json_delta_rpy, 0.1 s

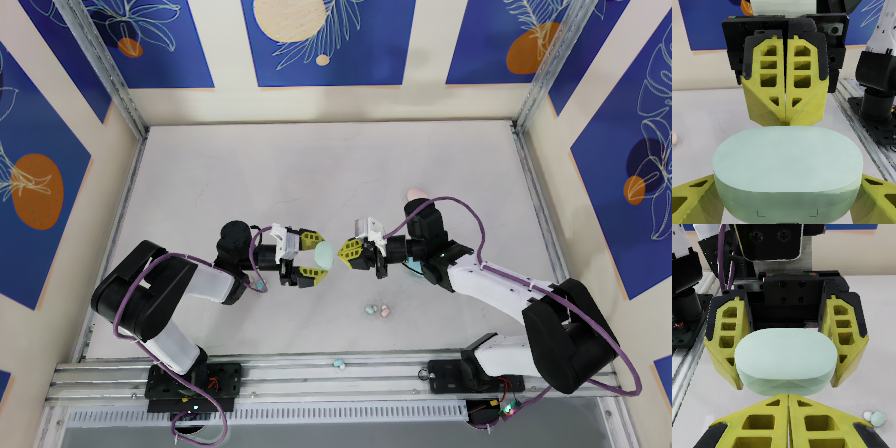R 214 -21 182, 4 97 -26, 100 -4 2, 0. L 215 20 163, -2 -100 -4, -100 2 -2, 58. Camera -179 -9 961, 52 0 -86, -2 -100 -1

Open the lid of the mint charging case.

{"right": {"position": {"x": 0.0, "y": 0.6, "z": 0.1}, "rotation": {"roll": 0.2, "pitch": 0.0, "yaw": -0.1}}, "left": {"grip": 0.19}}
